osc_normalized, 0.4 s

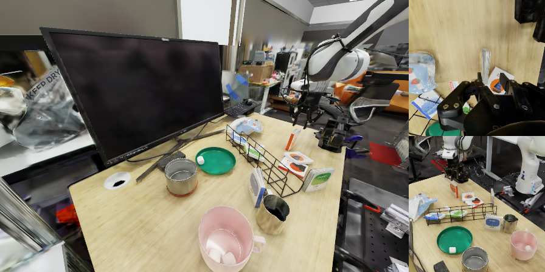R 441 -266 140, -1 0 -100, -99 10 1, 44. Camera 356 515 444, 58 -63 -51, -73 -68 1

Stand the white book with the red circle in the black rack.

[-0.001, 0.002, 0.000, -0.002, 0.003, 0.003, 0.02]
